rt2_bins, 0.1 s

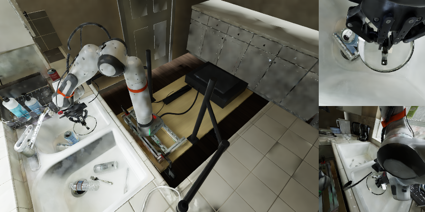R 353 -258 -25, 4 32 -94, -99 -11 -8, 17. Camera 321 574 918, -41 -50 -77, -77 63 0

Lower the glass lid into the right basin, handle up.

0 129 134 112 130 125 128 255
